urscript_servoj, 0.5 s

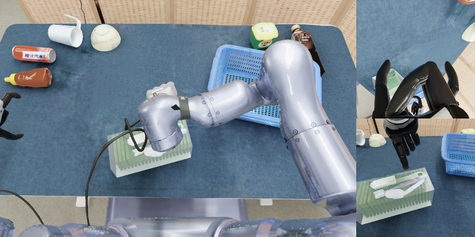R joints 102 -97 48 -96 46 93 -96, 338 34 141, -33 25 -91, 93 24 -28, 44, tips -32 94 116, -50 127 135, -46 76 90, -56 72 72, -63 75 50. L joints -8 -66 -4 -93 81 81 5, 348 435 158, 40 -53 -75, 89 5 45, 96, tips 30 74 132, 43 155 136, 39 78 82, 46 78 64, 56 80 46. Camera -2 -6 795, 47 -1 -88, -2 -100 0
servoj([1.7751, -1.6999, 0.8427, -1.6741, 0.8056, 1.6156, -1.6785]) # right
rq_move(140) # right
set_thumb([-0.032, 0.094, 0.116]) # right
set_index([-0.050, 0.127, 0.135]) # right
set_middle([-0.046, 0.076, 0.090]) # right
set_ring([-0.056, 0.072, 0.072]) # right
set_little([-0.063, 0.075, 0.050]) # right
servoj([-0.1326, -1.1502, -0.0635, -1.6298, 1.4117, 1.4204, 0.0823]) # left
rq_move(0) # left
set_thumb([0.030, 0.074, 0.132]) # left
set_index([0.043, 0.155, 0.136]) # left
set_middle([0.039, 0.078, 0.082]) # left
set_ring([0.046, 0.078, 0.064]) # left
set_little([0.056, 0.080, 0.046]) # left

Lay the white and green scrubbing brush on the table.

servoj([1.9724, -1.8545, 0.8578, -1.5026, 0.8148, 1.6542, -1.6649]) # right
rq_move(148) # right
set_index([-0.050, 0.128, 0.135]) # right
